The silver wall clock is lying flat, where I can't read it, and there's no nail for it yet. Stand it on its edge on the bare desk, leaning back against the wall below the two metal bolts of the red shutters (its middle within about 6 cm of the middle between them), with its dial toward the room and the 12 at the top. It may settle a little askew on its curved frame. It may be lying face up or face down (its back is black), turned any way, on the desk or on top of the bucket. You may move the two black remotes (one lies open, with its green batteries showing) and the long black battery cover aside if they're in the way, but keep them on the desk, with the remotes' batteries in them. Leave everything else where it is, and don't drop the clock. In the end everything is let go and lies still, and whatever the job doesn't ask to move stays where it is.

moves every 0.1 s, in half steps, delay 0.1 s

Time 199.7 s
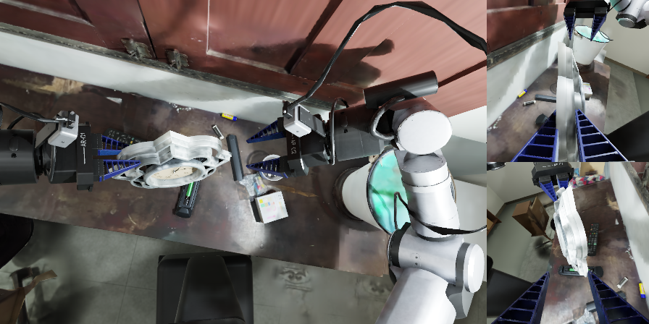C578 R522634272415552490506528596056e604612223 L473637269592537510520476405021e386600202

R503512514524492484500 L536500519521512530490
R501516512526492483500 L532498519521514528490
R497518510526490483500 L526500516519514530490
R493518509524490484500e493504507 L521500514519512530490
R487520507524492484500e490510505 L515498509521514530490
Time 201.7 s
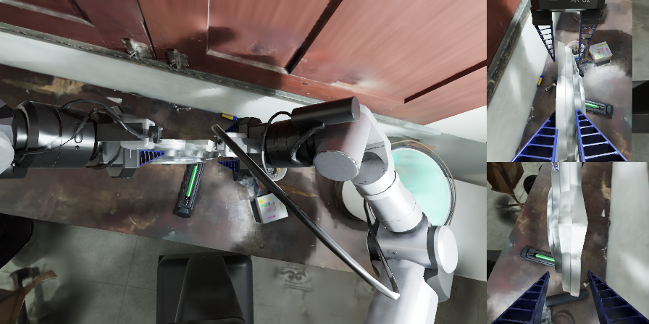C578 R508653276431572503496491600056e597617227 L483639274570571509504508400021e395591217

R494510503
R498506502
R500504502
hold
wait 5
R500500500500500500460
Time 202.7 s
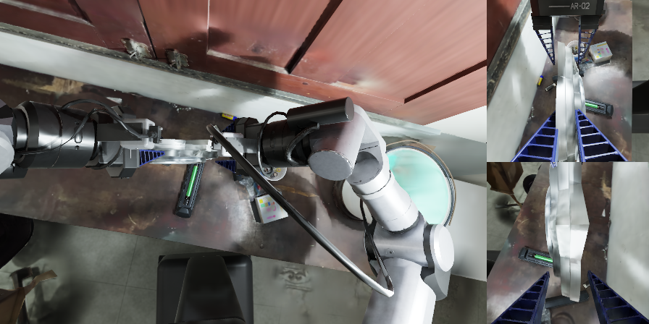C578 R507655277431573503496491600056e596617228 L483639274570571509504508400021e395591217

R500500500500500500460
R500500500500500500460
R500500500500500500477
R500500500500500500480
R500500500500500500480
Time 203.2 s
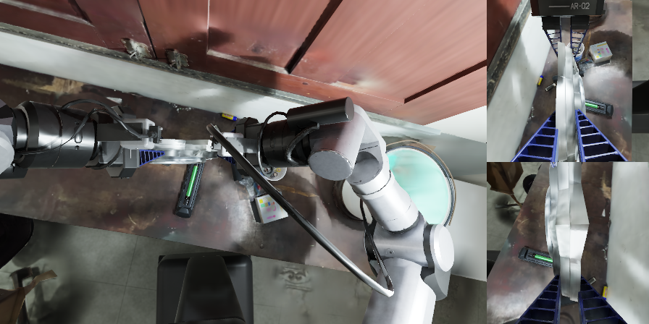C578 R507655277431573503496491600021e596617228 L483639274570571509504508400021e395591217

R500500500500500500480
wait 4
L500500500500500500536
L500500500500500500536
L500500500500500500528
L500500500500500500508
hold
hold
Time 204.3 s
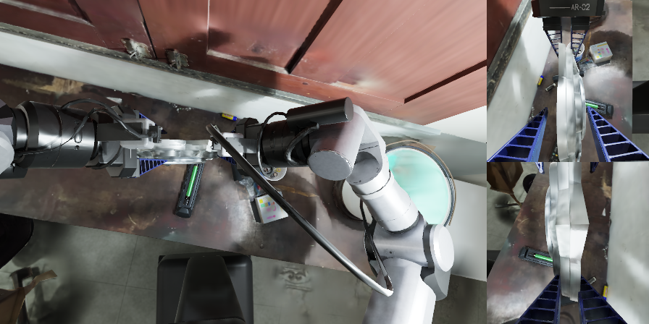C578 R507655277432573503496492600021e596617227 L483639274570571509504509400055e395590216

hold
L482482498
L465464495
R494504503497508506490 L453452495
R488508505493514511490 L453450493
R488514505491514511490 L451448495
R481522512491514511490 L447456493
